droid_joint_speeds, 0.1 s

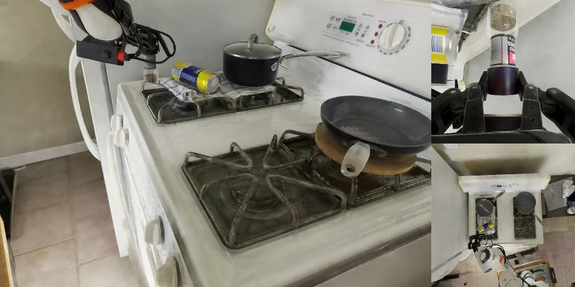R joints 27 13 6 -116 -116 171 119, 570 422 126, 75 34 -56, -42 91 -1, 41. Camera 231 -373 338, 50 68 -53, 82 -58 3

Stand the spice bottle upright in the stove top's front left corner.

[0.00, 0.05, 0.02, 0.01, -0.22, -0.02, 0.21, 0.99]
